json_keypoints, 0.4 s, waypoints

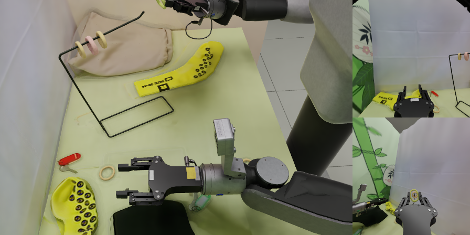R 381 -180 310, 69 59 42, 61 -79 11, 29. L 474 190 162, 100 0 9, 0 -100 0, 44. Camera 394 460 635, -3 -66 -75, -100 7 -1
{"right": {"points": [298.2, -250.9, 259.4, 366.3, -161.2, 307.3, 395.8, -199.5, 312.4]}, "left": {"points": [354.7, 190.4, 151.8, 474.1, 158.1, 162.2, 474.3, 222.1, 162.1]}}

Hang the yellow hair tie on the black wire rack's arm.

{"right": {"points": [305.6, -247.4, 263.0, 373.1, -159.6, 315.0, 401.8, -197.8, 320.0]}, "left": {"points": [354.7, 190.1, 151.8, 474.1, 157.5, 162.2, 474.3, 222.2, 162.1]}}
